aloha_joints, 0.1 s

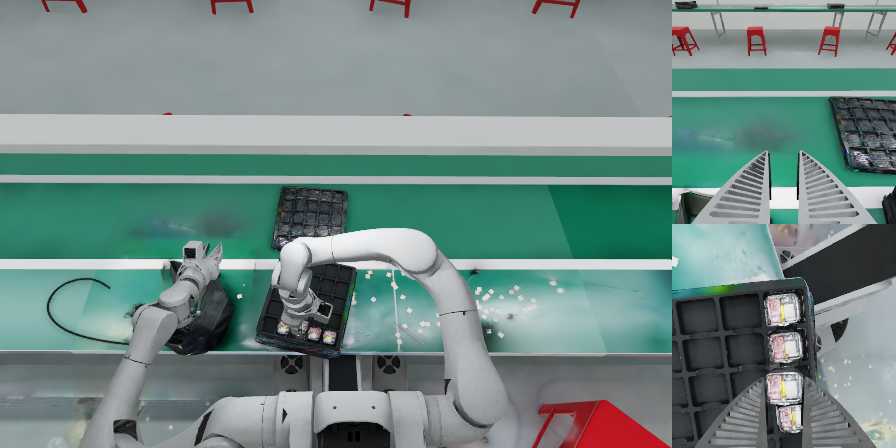R joints 17 5 -106 -87 -30 67 45, 311 127 126, 1 1 -100, -95 31 0, 41. L joints 120 60 -37 -128 -84 46 24, 545 414 194, 82 -1 -58, -1 -100 0, 30. Camera -94 34 1341, 54 -1 -84, -1 -100 1
[2.091, 1.053, -0.646, -2.225, -1.459, 0.796, 0.422, 0.25, 0.299, 0.079, -1.844, -1.527, -0.529, 1.166, 0.787, 0.34]

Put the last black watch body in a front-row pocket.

[2.091, 1.053, -0.646, -2.225, -1.459, 0.796, 0.422, 0.26, 0.314, 0.117, -1.862, -1.501, -0.584, 1.186, 0.701, 0.30]
